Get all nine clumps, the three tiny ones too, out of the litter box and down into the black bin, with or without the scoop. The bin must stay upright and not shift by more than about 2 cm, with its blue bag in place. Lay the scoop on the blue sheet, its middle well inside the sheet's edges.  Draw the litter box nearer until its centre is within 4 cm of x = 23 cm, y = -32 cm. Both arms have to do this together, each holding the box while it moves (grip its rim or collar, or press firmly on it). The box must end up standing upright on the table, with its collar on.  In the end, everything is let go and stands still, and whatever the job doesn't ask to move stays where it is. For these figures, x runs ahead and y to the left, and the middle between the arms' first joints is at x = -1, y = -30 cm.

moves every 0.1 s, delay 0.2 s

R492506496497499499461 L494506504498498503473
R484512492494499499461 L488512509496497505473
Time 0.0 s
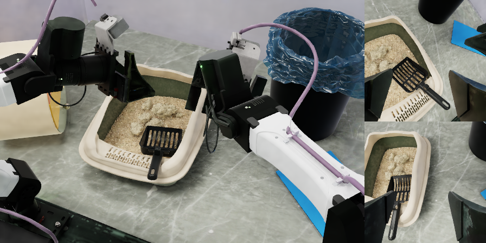C546 R521663422504547588596521484087 L482661435581535546556471423086

R465526483484497497472 L476525517490491514481
R451536476474496495500 L467535523485487522500
R441541470464496493500 L462541525479484529500
R439542465459496491500 L459537526478481533500
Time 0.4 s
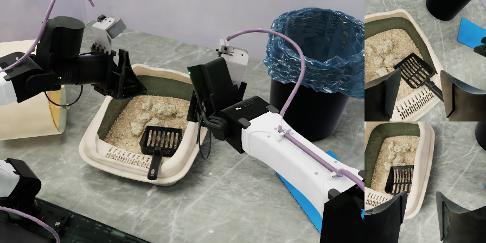C546 R509673417500562579598514489047 L475669440571551549567471432059

R446541463461498492500 L455537526477480535500
R454540459464498493500 L451538523477479537500
R470529464473500495500 L450536522479481534500
R479516472482501497500 L451534520481482531500
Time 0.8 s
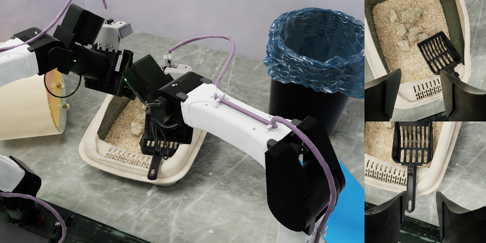C546 R491685410503584554600502492047 L466681448544578544585480450059

R490503482490502499500 L459526514486487523500
R495495491496502500500 L468516511491491516500
R497492496 L481503506497495509500
R498492499 L490495505500498505500
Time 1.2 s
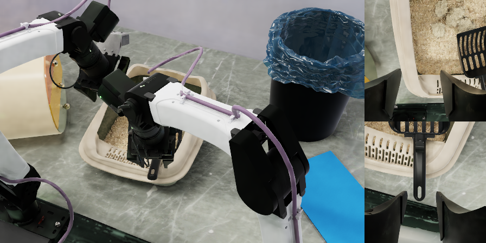C546 R486691404506591541600497493047 L454693453515593532594496466059

R497492500 L495492504502499503500
R497492500 L497492504
R497493500 L497492504
R498497500 L498492504
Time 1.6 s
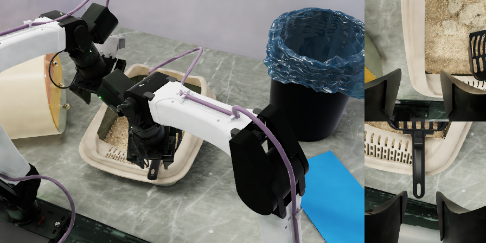C546 R486690403506591541600498492047 L451693453512594532595499468059

L498493503
L498496502
hold
hold
